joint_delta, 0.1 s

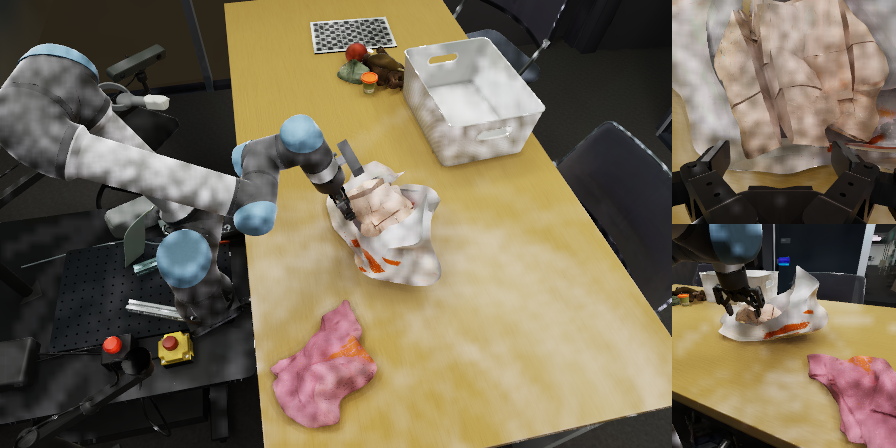R joints -212 -112 139 -135 -83 -19, 396 -54 89, 34 -7 -94, -20 -98 0, 85. Camera 6 -629 945, 32 50 -80, 84 -54 0

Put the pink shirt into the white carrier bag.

R494480505515502494501
